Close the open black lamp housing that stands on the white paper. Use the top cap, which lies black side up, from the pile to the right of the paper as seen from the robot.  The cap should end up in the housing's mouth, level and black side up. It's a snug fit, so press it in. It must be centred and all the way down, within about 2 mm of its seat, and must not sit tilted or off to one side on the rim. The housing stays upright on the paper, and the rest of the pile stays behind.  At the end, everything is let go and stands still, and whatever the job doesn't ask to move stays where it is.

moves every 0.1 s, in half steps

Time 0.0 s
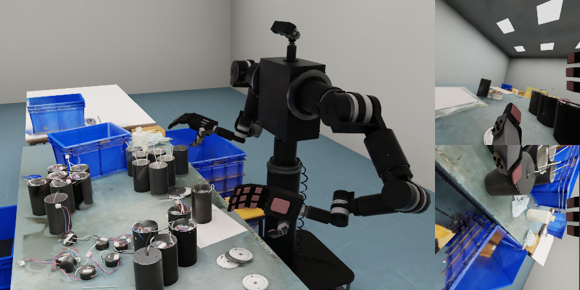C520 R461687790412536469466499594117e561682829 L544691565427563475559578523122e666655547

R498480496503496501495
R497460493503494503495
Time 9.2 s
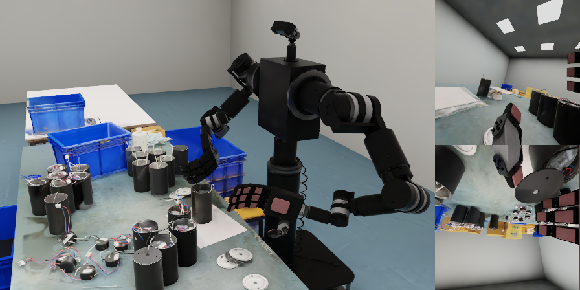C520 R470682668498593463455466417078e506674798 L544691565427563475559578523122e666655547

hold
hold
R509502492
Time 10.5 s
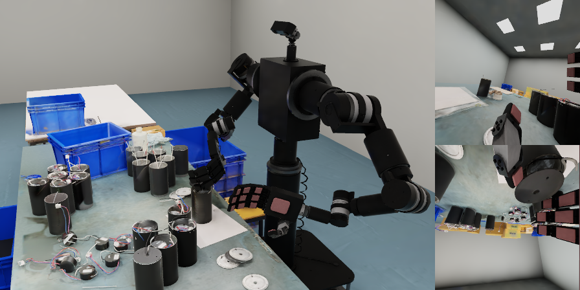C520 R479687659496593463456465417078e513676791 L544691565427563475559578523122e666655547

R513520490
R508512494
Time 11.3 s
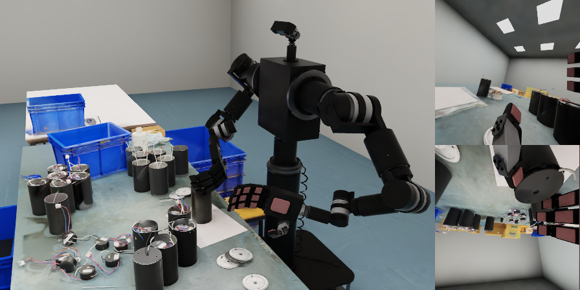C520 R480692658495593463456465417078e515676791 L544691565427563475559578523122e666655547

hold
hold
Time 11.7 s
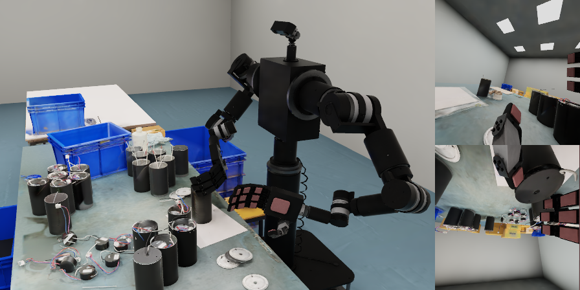C520 R480692658495593463456465417086e515676791 L544691565427563475559578523122e666655547

hold
hold
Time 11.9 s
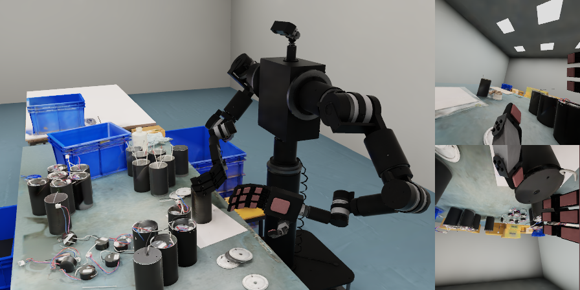C520 R480692658495593463456465417088e515676791 L544691565427563475559578523122e666655547

hold
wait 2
R502500504500500500507
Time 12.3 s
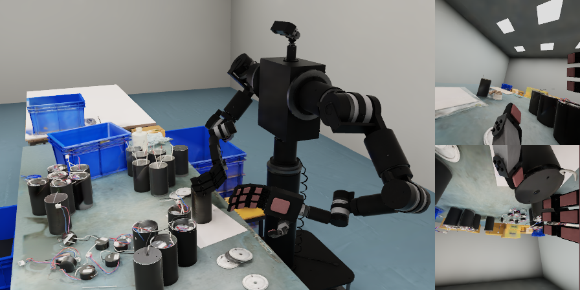C520 R480692658495593463456465417091e515676791 L544691565427563475559578523122e666655547

R501498506500500500507
R499490507
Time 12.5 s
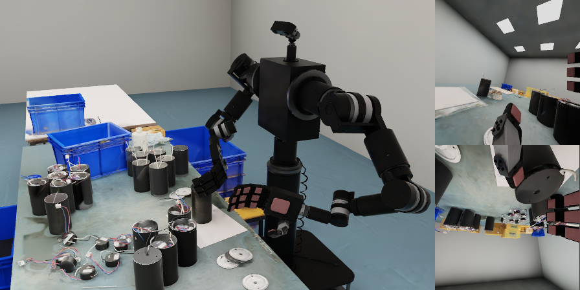C520 R480691659495593463456465417095e515676792 L544691565427563475559578523122e666655547

R501482506
R499470498
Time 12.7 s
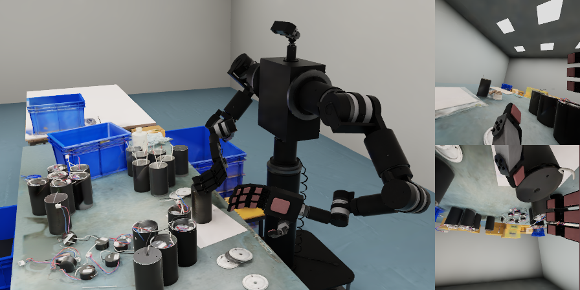C520 R480689659495593464456465417095e515676791 L544691565427563475559578523122e666655547

R498462490
R499476492
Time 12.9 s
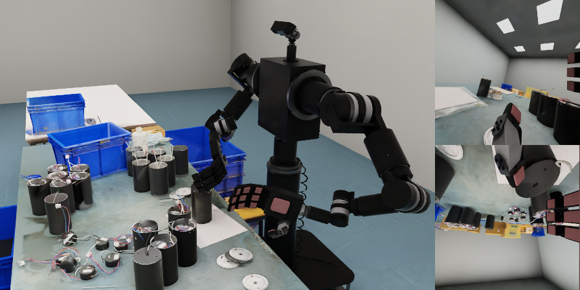C520 R480686658495593464456465417095e514676790 L544691565427563475559578523122e666655547

R498492496
hold
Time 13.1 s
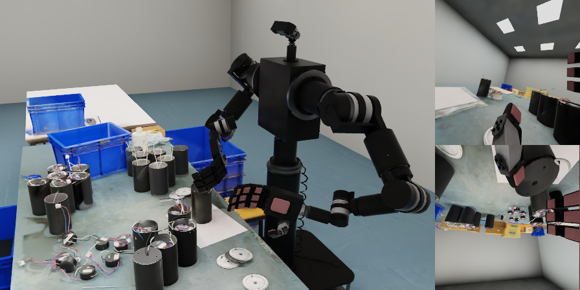C520 R480685658495593463456465417095e514675789 L544691565427563475559578523122e666655547

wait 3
R498496490
R495494478497500499500
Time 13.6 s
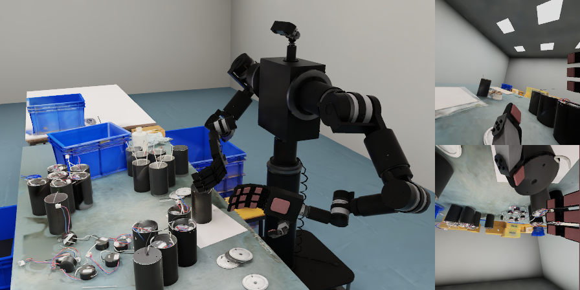C520 R480685656495593463456465417095e514675788 L544691565427563475559578523122e666655547

R497494482
R497496482
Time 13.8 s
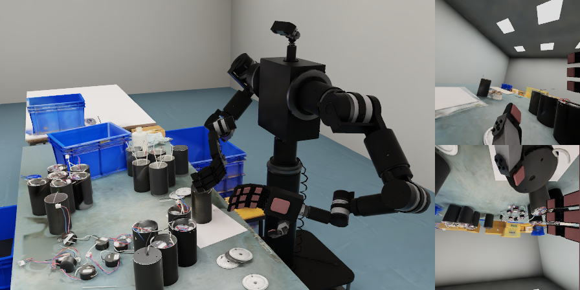C520 R479684655495593462456464418095e514674787 L544691565427563475559578523122e666655547

R496494476
R495494474497500499500
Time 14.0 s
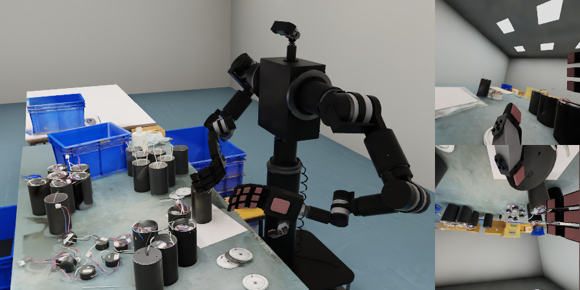C520 R479684652496592462456464418095e513673784 L544691565427563475559578523122e666655547

R497496482
R497498482
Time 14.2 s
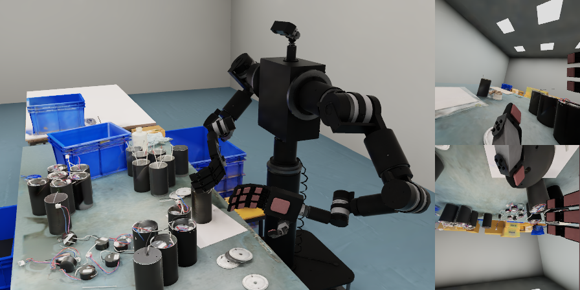C520 R478683650496592461455464418095e512672782 L544691565427563475559578523122e666655547

R495496474
R496496471498500501500
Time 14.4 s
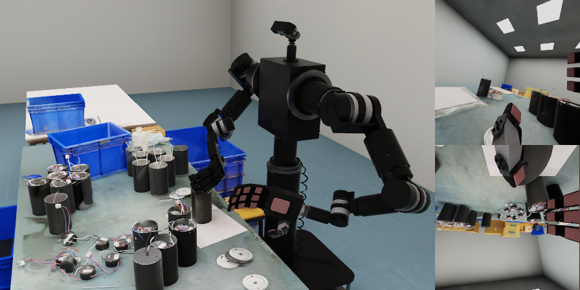C520 R478683647496592461455463418095e512671780 L544691565427563475559578523122e666655547

R498498481
R497502482497500499500
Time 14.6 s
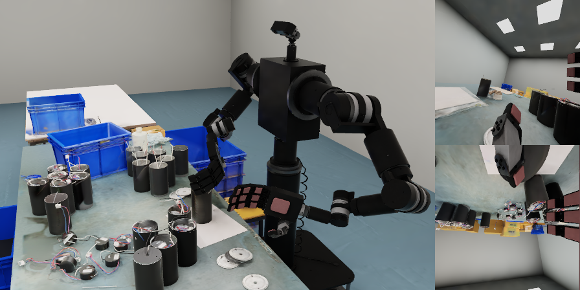C520 R477683645496592460455463419095e512671778 L544691565427563475559578523122e666655547

R494502476
R495504474497500499500
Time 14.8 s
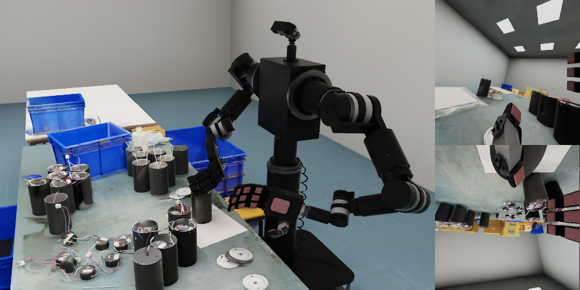C520 R477683643496591460455462419095e511670777 L544691565427563475559578523122e666655547

R497502482
R498508486497500499500
